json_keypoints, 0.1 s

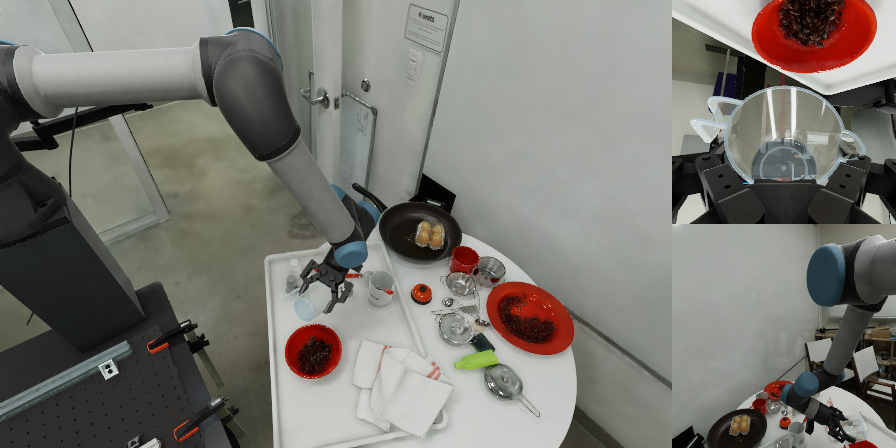R 434 -244 204, -83 -25 -49, 30 -95 -3, 75. Camera 175 -684 1019, 42 56 -71, 80 -60 0
{"arm": {"points": [534.5, -214.8, 263.5, 420.2, -199.0, 205.6, 448.6, -289.6, 202.8]}}

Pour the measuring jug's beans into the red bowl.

{"arm": {"points": [569.1, -184.5, 318.5, 470.1, -191.5, 245.6, 490.3, -242.9, 244.0]}}
